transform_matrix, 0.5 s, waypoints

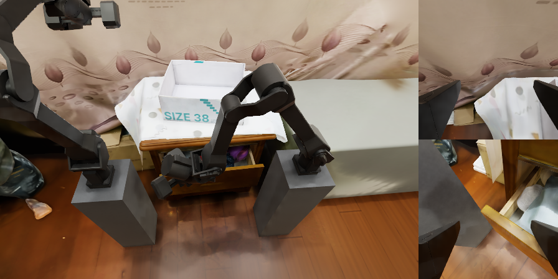R 42 125 165, 40 58 -71, 67 -71 -21, 84. L 359 311 538, 77 0 -64, 1 -100 1, 86. Camera -339 19 810, 64 -5 -77, -7 -100 1
right matrix: 0.628 0.668 0.400 0.042 0.388 -0.714 0.583 0.125 0.675 -0.211 -0.707 0.165; gripper: 0.084
left matrix: 0.641 0.007 0.768 0.359 0.012 -1.000 0.000 0.311 0.768 0.009 -0.641 0.538; gripper: 0.086

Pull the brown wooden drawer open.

right matrix: 0.503 0.796 0.337 -0.011 0.566 -0.598 0.567 0.118 0.653 -0.095 -0.751 0.158; gripper: 0.086
left matrix: 0.641 0.007 0.768 0.359 0.012 -1.000 -0.001 0.311 0.768 0.010 -0.641 0.538
